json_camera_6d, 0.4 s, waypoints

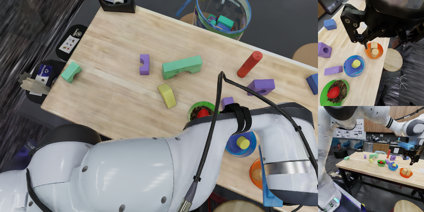R 333 202 674, 0 32 95, -7 94 -32, 89. Camera 876, 0 -30 -95
{"arm": {"position": [0.333, 0.202, 0.674], "rotation": [0.998, 0.063, -0.021, -0.066, 0.944, -0.323], "gripper": 0.089}}

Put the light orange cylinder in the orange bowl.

{"done": true}
